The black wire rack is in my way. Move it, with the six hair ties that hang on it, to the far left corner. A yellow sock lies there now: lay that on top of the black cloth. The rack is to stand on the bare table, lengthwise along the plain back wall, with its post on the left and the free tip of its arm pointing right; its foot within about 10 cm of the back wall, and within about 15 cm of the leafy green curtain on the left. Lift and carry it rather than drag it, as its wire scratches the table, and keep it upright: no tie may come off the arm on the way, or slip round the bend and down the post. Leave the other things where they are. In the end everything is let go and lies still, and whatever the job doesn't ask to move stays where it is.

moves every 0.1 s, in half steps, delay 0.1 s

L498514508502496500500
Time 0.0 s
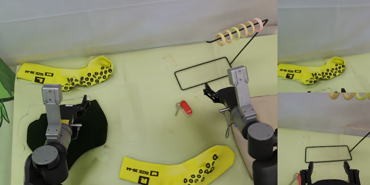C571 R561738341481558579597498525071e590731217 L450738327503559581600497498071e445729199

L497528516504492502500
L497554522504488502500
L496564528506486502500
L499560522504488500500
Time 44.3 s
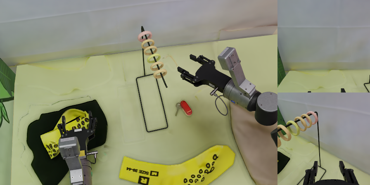C571 R533724350428533561567510573050e620712240 L457732314487527595599500513069e434718178

L530488536502514498500
L542490546500518498500
L547484555500520498500
L530488536500514498500
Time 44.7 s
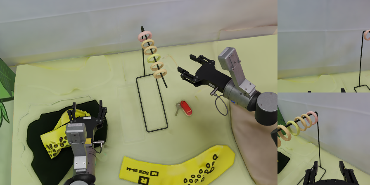C571 R533724350428533561567510573050e620712240 L465730323500528596600498501069e433721187

L530490536500514498500
L542494546498522498500
L547488555498524498500
L545492557498524498500
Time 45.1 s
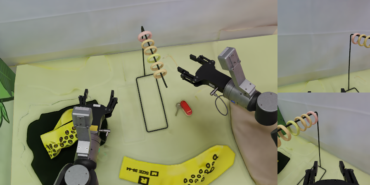C571 R533724350428533561567510573050e620712240 L473729331514529595599497487069e431723197

L547494557496526496500
L537496548496522498500
L537496548496524498500
L541502548494526496500
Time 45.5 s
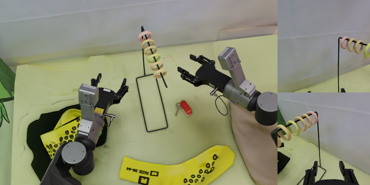C571 R533724350428533561567510573050e620712240 L483728341532531589595493468069e430723210

L530500544496520498500
L526500535496516498500
L524500529496514498500
L519500525498512498500
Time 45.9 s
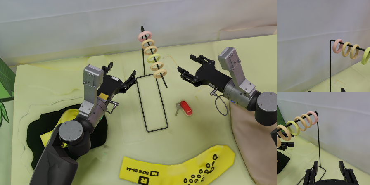C571 R533724350428533561567510573050e620712240 L489729348545533583589490456069e429722220

L517500519498510498500
L513502515498508500500
L509500511498506500500
L509502511498506498500
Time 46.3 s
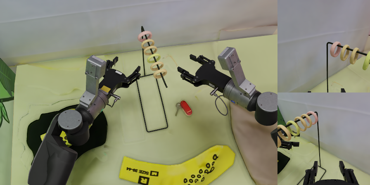C571 R533724350428533561567510573050e620712240 L492729351550534580586489451069e429721225

L511502511498506498500
L509502511498506500500
L511500511500506500500
L506500506
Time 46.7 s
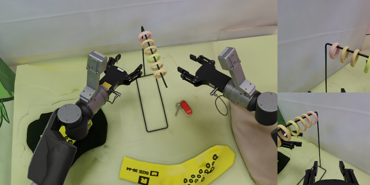C571 R533724350428533561567510573050e620712240 L494729353553534577584488447069e429720228

hold
hold
hold
L508504508
L513508517
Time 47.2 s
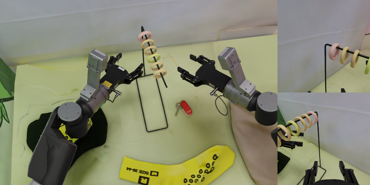C571 R533724350428533561567510573050e620712240 L494729354553534577584488447069e430720229

L519510521498500498494
L519510523498500498494
L519510525500500500492
L521510527500500500495
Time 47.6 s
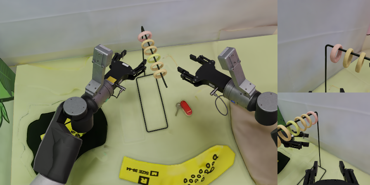C571 R533724350428533561567510573050e620712240 L498731359554534577584487447063e433720233

L521512525500502500493
L521510523500502500495
L511506517
L511504513500500500495
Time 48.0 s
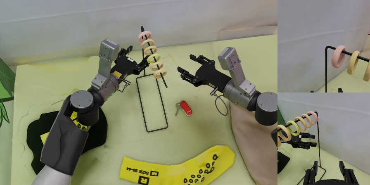C571 R533724350428533561567510573050e620712240 L501733363554534577584487447057e436720237

L509506515
L511506513
L509504511
L509504511
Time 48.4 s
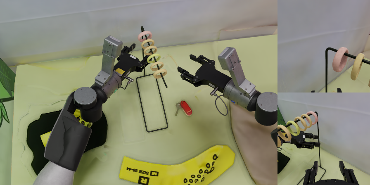C571 R533724350428533561567510573050e620712240 L503734366554534577584487447053e438719240

L509506511
L509506511
L508504508
L504500504
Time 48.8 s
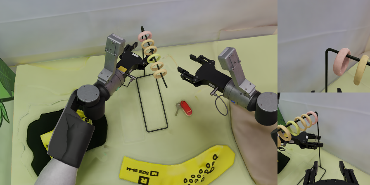C571 R533724350428533561567510573050e620712240 L504735368554534577584487447053e439719241

hold
hold
hold
L502500500500500498460
L502500500500500498460
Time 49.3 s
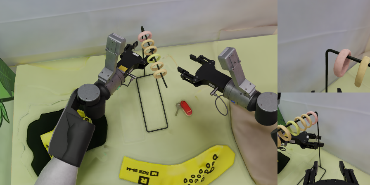C571 R533724350428533561567510573050e620712240 L505735368554534577584487447041e439719242

L500502498500500500460
L498502498500500500478
L500500500500500500493
hold
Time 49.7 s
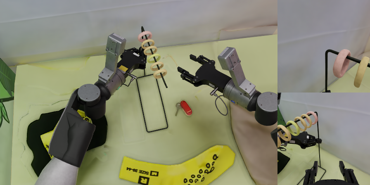C571 R533724350428533561567510573050e620712240 L505735368554534577584487447004e440719242

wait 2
L500494500
L500486500
L498480500
L498476502
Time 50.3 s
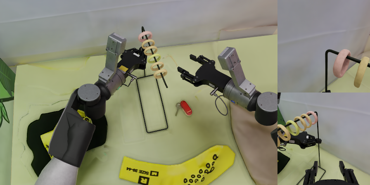C571 R533724350428533561567510573050e620712240 L505734367554535576583487446004e439719242

L498474504
L500474504
L500474502
L500476502
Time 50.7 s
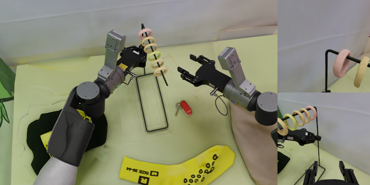C571 R533724350428533561567510573050e620712240 L505730368554535576583487447004e439718242

L498476502
L498474504
L498474504
L500474502
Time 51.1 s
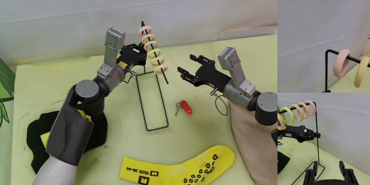C571 R533724350428533561567510573050e620712240 L505727368554535576583487446004e439718243

L500476502
L500476502
L498482502
L498490502
